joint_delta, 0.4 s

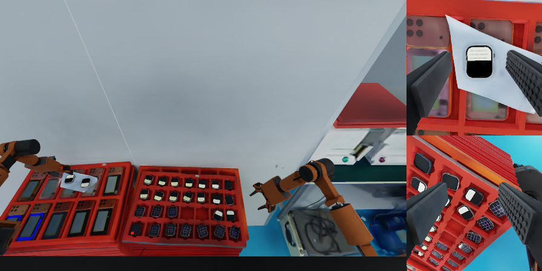R joints 122 -70 -114 -84 40 91 84, 431 -228 121, 18 25 -95, -85 -44 -28, 54. L joints -114 -62 98 -57 -30 63 1, 580 692 102, 31 4 -95, 15 -99 1, 58. Torso joints 390. Base. Camera 55 1 926, 69 0 -72, 0 -100 0

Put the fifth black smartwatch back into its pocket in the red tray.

R500500500500500500500501 L493488504539499472512502 B500500500
